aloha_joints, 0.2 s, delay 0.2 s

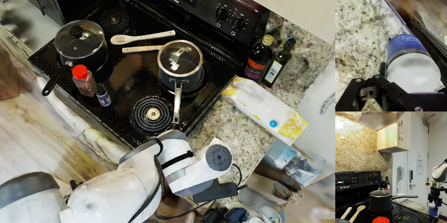R joints 12 -10 -52 -150 2 145 -74, 356 -255 -15, 11 10 -99, -56 83 2, 76. Camera 77 -267 1003, 40 19 -89, 40 -92 -1
[0.206, -0.174, -0.901, -2.609, 0.035, 2.523, -1.289, 0.86]

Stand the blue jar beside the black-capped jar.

[0.204, -0.161, -0.900, -2.622, 0.027, 2.564, -1.287, 0.30]
